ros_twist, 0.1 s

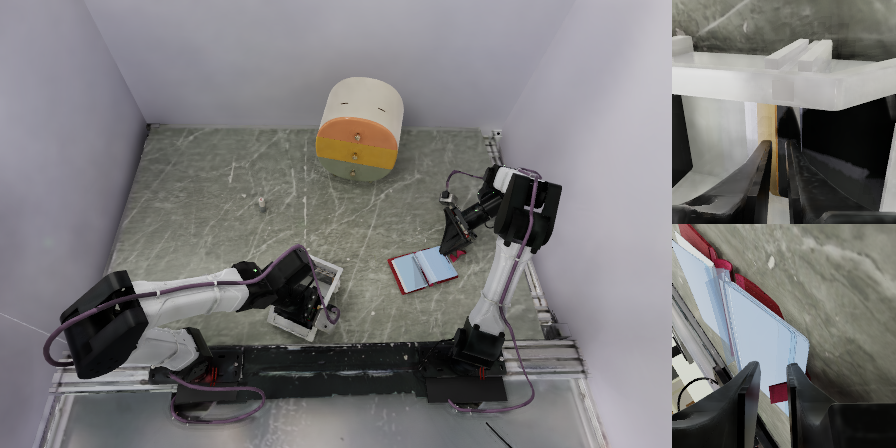R 291 -312 21, -25 76 -61, 18 -58 -80, 18. L 135 63 41, 3 -52 -85, -87 41 -28, 8. Camera -175 35 938, 51 -5 -86, -3 -100 4

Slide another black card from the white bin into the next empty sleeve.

right_twist: {linear: {x: 0.000, y: 0.000, z: 0.000}, angular: {x: 0.00, y: 0.00, z: 0.00}}
right_gripper: {position: 0.019}
left_twist: {linear: {x: 0.011, y: -0.014, z: 0.003}, angular: {x: 0.00, y: 0.00, z: 0.00}}
left_gripper: {position: 0.009}
